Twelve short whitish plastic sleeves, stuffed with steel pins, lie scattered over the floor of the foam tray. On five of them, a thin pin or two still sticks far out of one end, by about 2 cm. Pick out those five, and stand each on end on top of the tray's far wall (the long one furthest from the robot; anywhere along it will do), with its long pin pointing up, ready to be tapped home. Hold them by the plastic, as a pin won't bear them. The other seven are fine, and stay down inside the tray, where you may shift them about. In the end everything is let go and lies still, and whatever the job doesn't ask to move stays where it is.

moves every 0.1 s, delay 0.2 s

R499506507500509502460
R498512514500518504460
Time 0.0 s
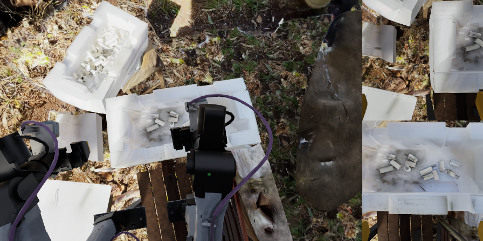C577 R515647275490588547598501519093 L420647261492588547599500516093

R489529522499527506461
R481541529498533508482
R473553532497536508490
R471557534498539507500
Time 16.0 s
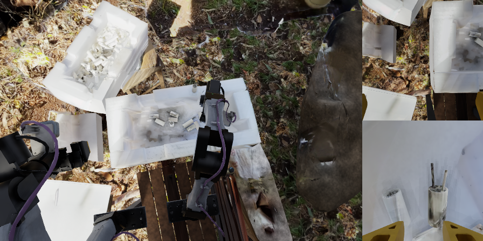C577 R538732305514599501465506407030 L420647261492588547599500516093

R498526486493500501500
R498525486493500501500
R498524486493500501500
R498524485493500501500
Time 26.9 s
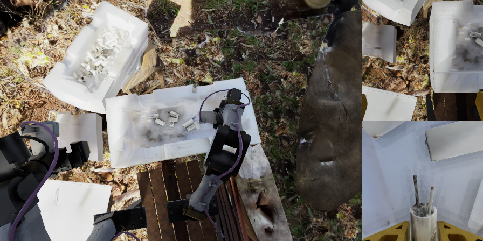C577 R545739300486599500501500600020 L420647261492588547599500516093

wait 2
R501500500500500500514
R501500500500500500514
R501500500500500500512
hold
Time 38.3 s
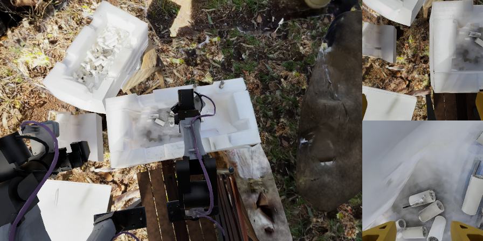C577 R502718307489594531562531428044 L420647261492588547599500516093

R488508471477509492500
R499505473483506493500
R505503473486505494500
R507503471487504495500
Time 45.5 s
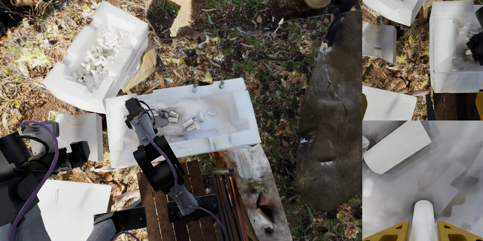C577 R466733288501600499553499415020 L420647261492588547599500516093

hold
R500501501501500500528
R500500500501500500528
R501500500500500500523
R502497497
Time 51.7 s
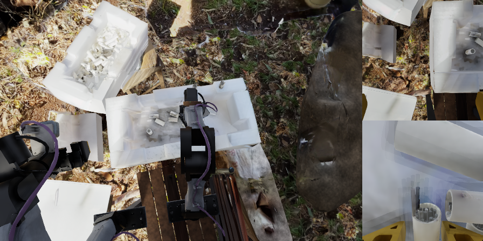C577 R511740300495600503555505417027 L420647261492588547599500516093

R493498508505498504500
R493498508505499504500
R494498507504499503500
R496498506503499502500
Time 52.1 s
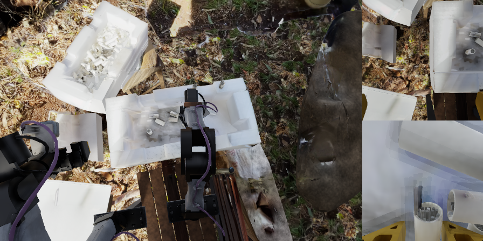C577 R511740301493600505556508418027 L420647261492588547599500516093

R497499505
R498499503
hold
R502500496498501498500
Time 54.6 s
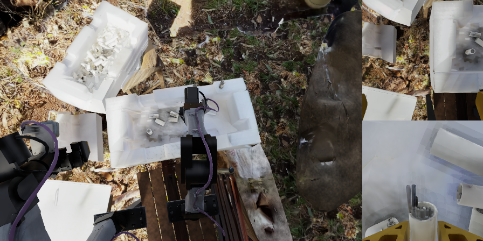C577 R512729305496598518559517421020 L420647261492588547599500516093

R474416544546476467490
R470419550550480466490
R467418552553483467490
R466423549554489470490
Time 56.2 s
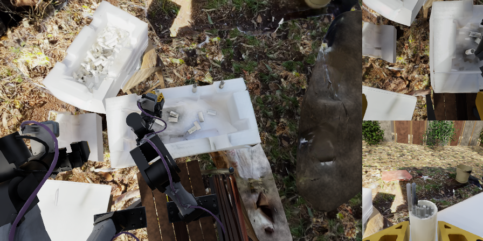C577 R479703326536508593593495464020 L420647261492588547599500516093

R493502503505497502490
R493502502504497501490
R493502502504497501490
R493502502504497501490
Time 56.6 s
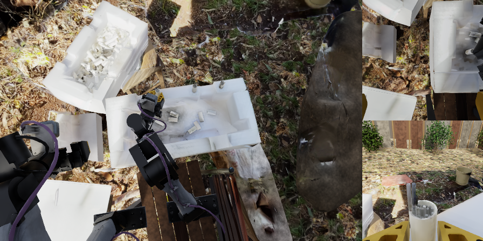C577 R479703326538506592593498462020 L420647261492588547599500516093

R493502502503497501490
R493502502503497501490
R494501501501497500490
R495501501
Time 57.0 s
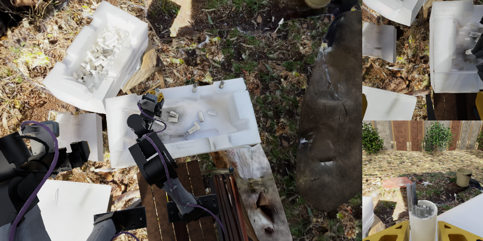C577 R479703326538504592593499462020 L420647261492588547599500516093

R495501501
R495502501
R496502501
R496501501
R496501500
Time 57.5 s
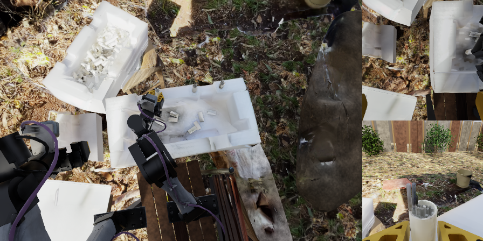C577 R479703326538503593593500462020 L420647261492588547599500516093

R497501500
hold
hold
hold
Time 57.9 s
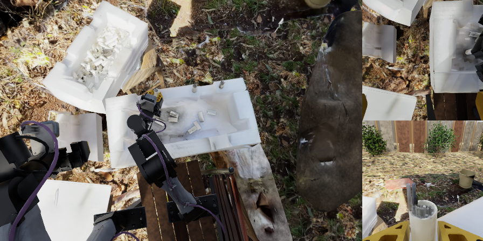C577 R478703327536502593593500464020 L420647261492588547599500516093

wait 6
R501501500500500500527
R501501500500500500527
R501500500500500500523
R503495500503501502500
R504494499503502502500
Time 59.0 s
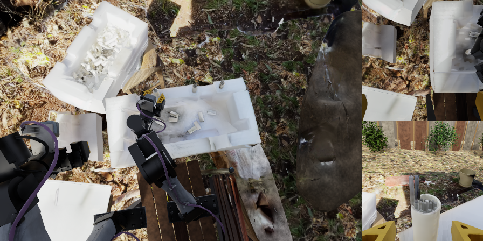C577 R477705327534505594594497466046 L420647261492588547599500516093

R504494499503502502500
R503493493502503501500
R501492486501503500500
R498491477494502491500
R496487472488501484500
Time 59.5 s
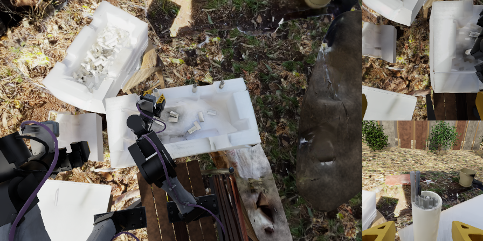C577 R477706326534506594594496466046 L420647261492588547599500516093

R503483470479498471500
R511481471471495461500
R521488472466493455500
R525498473462490453500
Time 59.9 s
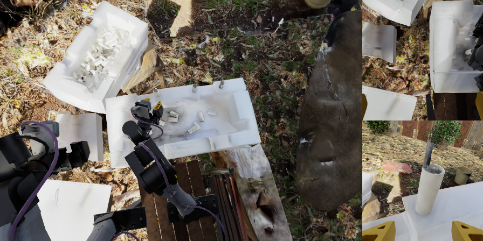C577 R475706317531514594593476472046 L420647261492588547599500516093

R527509473459487454500
R529515474457485455500
R533518475456483457500
R535518476455482459500
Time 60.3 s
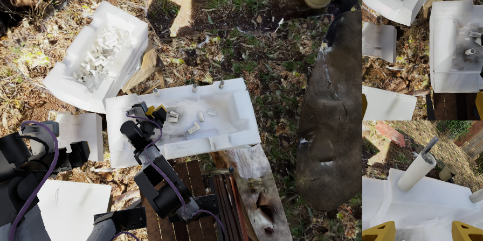C577 R479704310531532589577436496046 L420647261492588547599500516093

R534518476454479462500
R532515478453477465500
R530512481453474470500
R529511481452473473500
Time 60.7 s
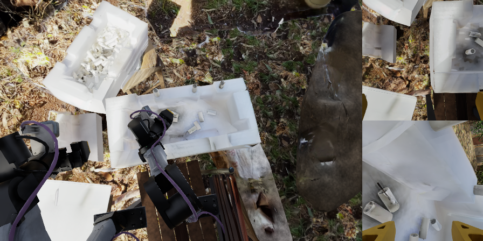C577 R489712303534557575546421540046 L420647261492588547599500516093

R530512479450471477500
R531513477448469480500
R532518474446468484500
R534524469442467487500
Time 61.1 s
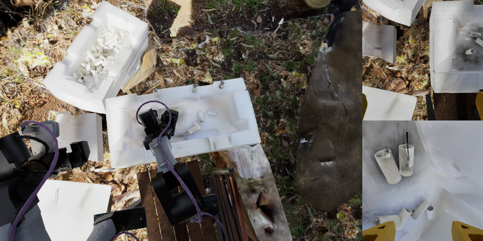C577 R497716300535578552515440579046 L420647261492588547599500516093

R533523466442467493500
R532518465443468498500
R528511469450473503500
R524506472456477505500
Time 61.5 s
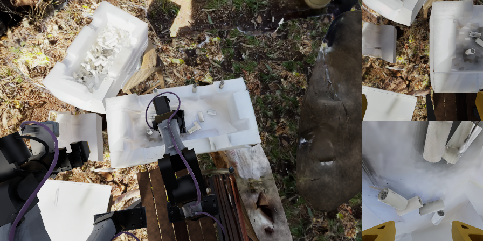C577 R507723297533592520488484598046 L420647261492588547599500516093

R517502480468485505500
R512500487477491504500
R508497487484494502500
R506495487488496501500
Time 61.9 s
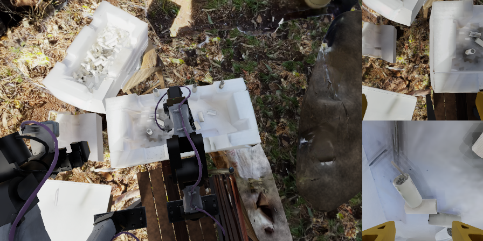C577 R514727296529596495471514595046 L420647261492588547599500516093

R505494484489497500500
R505494485491498500500
R505495487491498500500
R505495487491498500500
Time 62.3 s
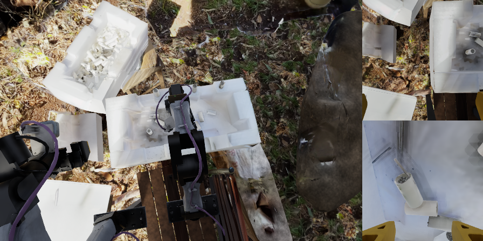C577 R514728296528596491468518593046 L420647261492588547599500516093

R505495488492499500500
R504497489494499500500
R503499490495499500500
R501499494497500500500
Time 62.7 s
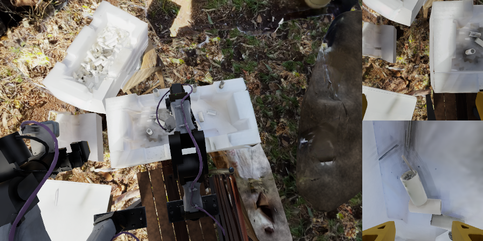C577 R515727295528595487467522592046 L420647261492588547599500516093

R500500496
hold
hold
hold
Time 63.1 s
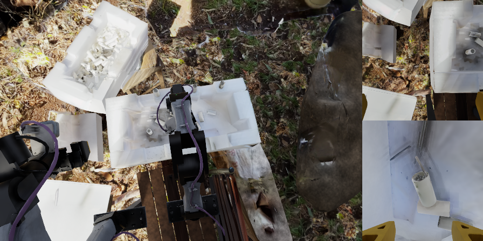C577 R515726293528595484466525591046 L420647261492588547599500516093

hold
R501510498501500500491
R501518496500499500491
R501524494500499500495
R500520499
R500518503504499501500
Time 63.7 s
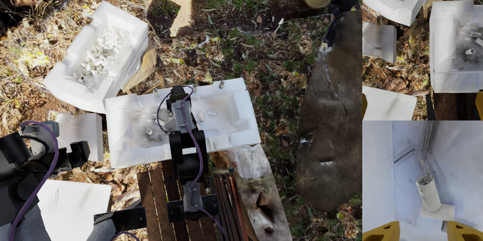C577 R516728291528594482467527590038 L420647261492588547599500516093

R500516505505499501500
R500516504504499501500
R500515505504499501500
R500515505504499501500
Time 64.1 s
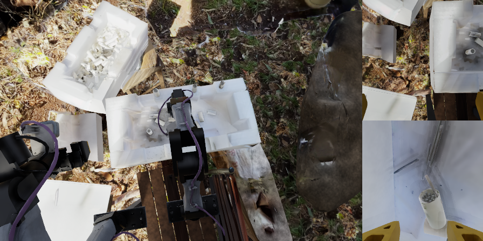C577 R516733289528594481467528590038 L420647261492588547599500516093

R500515504503499501500
R500515503503499501500
R500513503503499500500
R500510504503499500500
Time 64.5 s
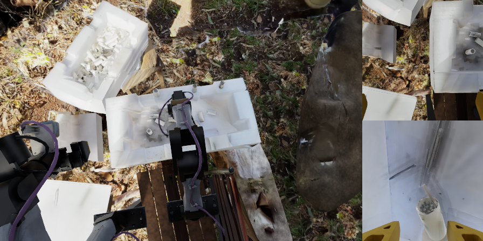C577 R516736289528594481466528590038 L420647261492588547599500516093

R500507505503499500500
R500506505503499500500
R500505505503499500500
R500505505503499500500
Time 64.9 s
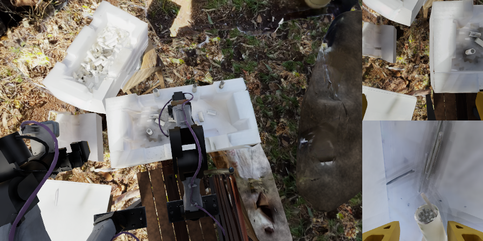C577 R516737289528594481466528590038 L420647261492588547599500516093

R500504503
R500503502
hold
hold
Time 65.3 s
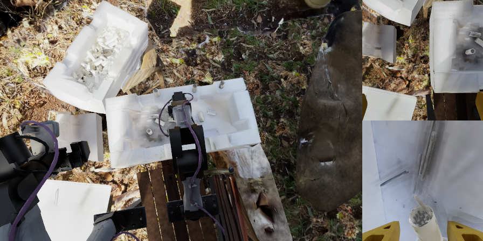C577 R516738290528595483466526590038 L420647261492588547599500516093

hold
hold
hold
R500500499500500500462
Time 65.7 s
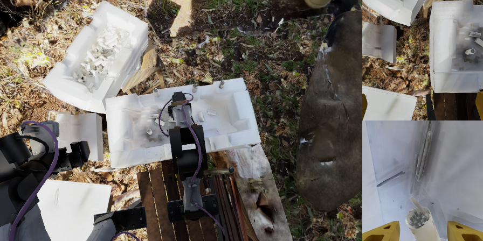C577 R516738290527595484466525591038 L420647261492588547599500516093

R500500499500500500462
R500500500500500500480
R500500500500500500480
R500500500500500500480
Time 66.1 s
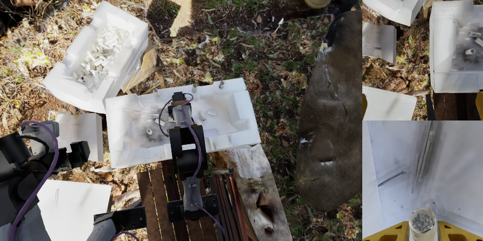C577 R516738290528595484466525590020 L420647261492588547599500516093

hold
hold
R498491507505501501490
R497481514510503502490
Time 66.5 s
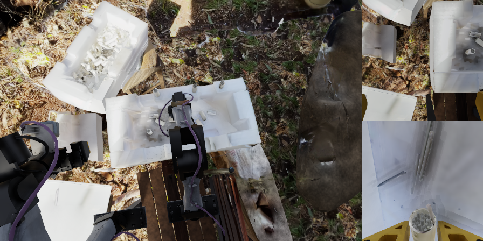C577 R516738290528595484466525590020 L420647261492588547599500516093

R489466527522511505490
R481451540534519508490
R464439548544529515490
R450435552550535521490
R438438547548536527490
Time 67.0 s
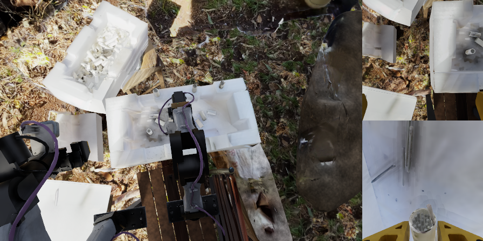C577 R515733294524597496473511596020 L420647261492588547599500516093

R433439543546536533490
R432436542543534539490
R431431542543533543490
R429425542541530549490
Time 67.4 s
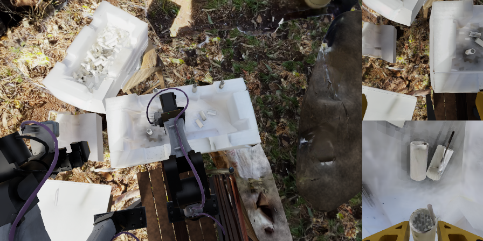C577 R499720301510595529504471595020 L420647261492588547599500516093

R427421541540527553490
R427418539537522558490
R427415537536519561490
R428415535534514564490
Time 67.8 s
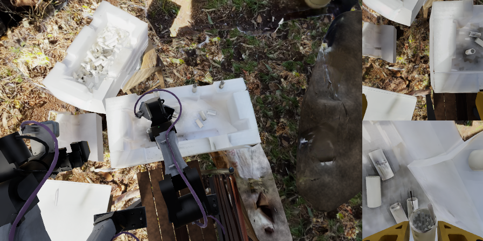C577 R481710307490582556542452577020 L420647261492588547599500516093

R429414532532509566490
R434423530529504565490
R438436527526500563490
R450465520519497552490
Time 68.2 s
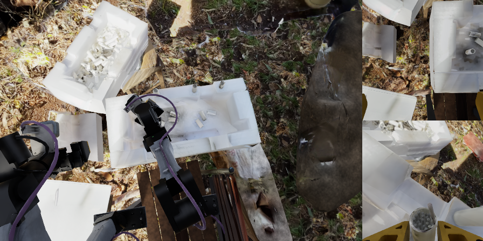C577 R464700313466556576573465559020 L420647261492588547599500516093

R460481514516495544490
R473486510513496532490
R482488507512497523490
R488495502507497514490
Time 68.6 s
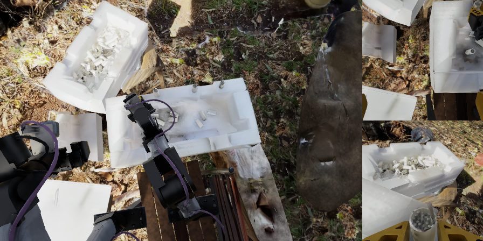C577 R452704319450533580583491555020 L420647261492588547599500516093

R491503499503498508490
R493503498501498506490
R494503497499498504490
R494503497499498504490
